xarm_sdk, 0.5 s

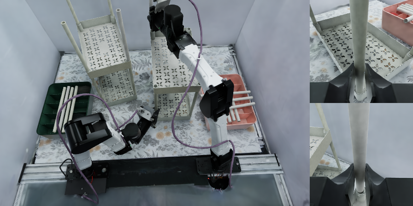R 575 -23 391, 89 45 -1, 45 -89 0, 13. L 253 -30 118, 83 -56 6, -56 -83 0, 15. Camera -173 -25 929, 49 0 -87, -4 -100 -2
right.set_servo_cartesian([574.7, -23.2, 391.2, -165.4, -89.2, 11.9])
right.set_gripper_position(128)
left.set_servo_cartesian([253.0, -30.5, 118.0, 1.5, -86.5, 144.2])
left.set_gripper_position(142)

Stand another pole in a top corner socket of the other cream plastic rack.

right.set_servo_cartesian([573.5, -23.7, 365.9, -164.3, -89.7, 10.8])
right.set_gripper_position(0)
left.set_gripper_position(0)
